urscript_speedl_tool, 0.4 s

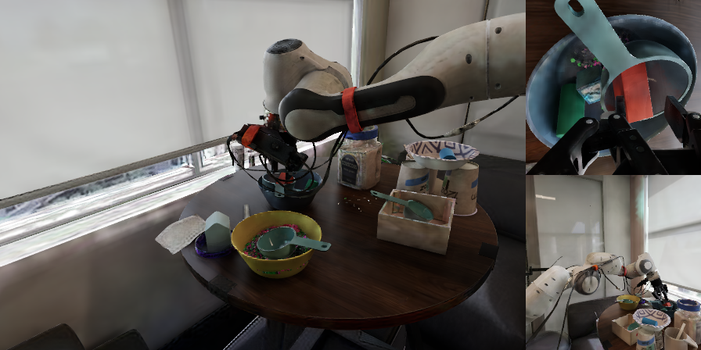R 28 311 772, -2 91 40, -76 -28 59, 43. Camera 401, -3 38 93, 100 7 0

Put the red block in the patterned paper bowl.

speedl(in_tool([0.007, -0.007, 0.019, 0.04, -0.01, -0.01]), a=5)
rq_move(129)
